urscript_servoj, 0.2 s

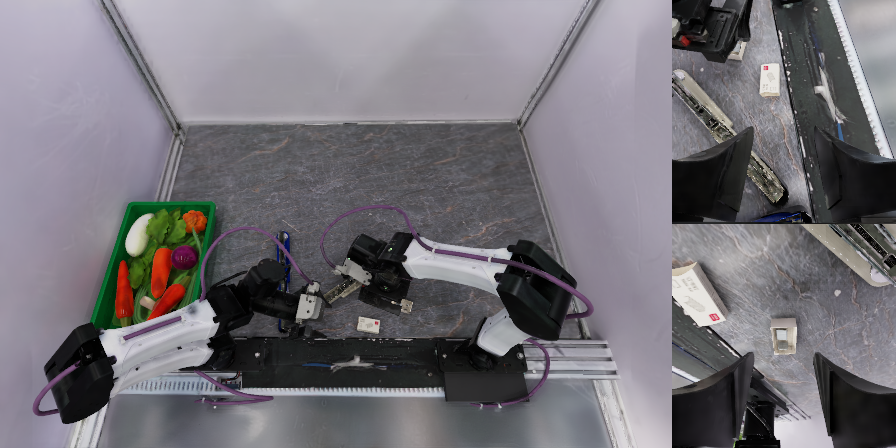R joints 57 91 54 -51 2 -12, 133 -111 53, 5 4 -100, 94 -34 3, 62. L joints -52 47 13 -1 41 28, 65 58 93, -14 -90 -42, -98 17 -5, 62. Camera -161 14 954, 48 2 -87, 1 -100 -2
servoj([1.0029, 1.5812, 0.9468, -0.8892, 0.0329, -0.2149]) # right
rq_move(60) # right
servoj([-0.9021, 0.8182, 0.2281, -0.0229, 0.7213, 0.4849]) # left
rq_move(60) # left

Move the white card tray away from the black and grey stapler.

servoj([1.0009, 1.6106, 0.9527, -0.8891, 0.0306, -0.2175]) # right
rq_move(59) # right
servoj([-0.9005, 0.8174, 0.2247, -0.0295, 0.7147, 0.4795]) # left
rq_move(59) # left
